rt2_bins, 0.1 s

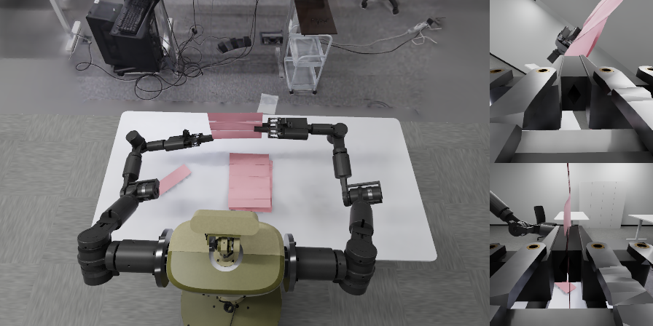R 534 -88 400, -2 100 1, 100 2 2, 1. L 534 114 306, 1 -95 30, -82 16 55, 0. Camera -142 -41 1379, 46 0 -89, 4 -100 2

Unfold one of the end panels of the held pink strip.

0 128 128 128 128 128 128 255 127 128 126 127 142 125 255
